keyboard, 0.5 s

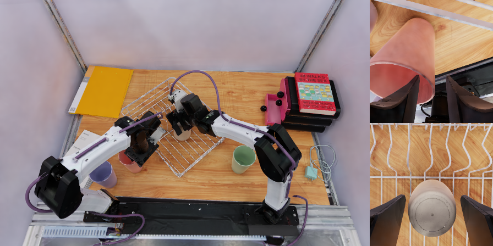R -25 855 526, -52 66 55, 73 0 69, 75. L -191 856 346, -3 99 13, 80 10 -59, 33. Camera 974, -1 86 52, 100 1 0

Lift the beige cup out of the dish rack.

R> x40
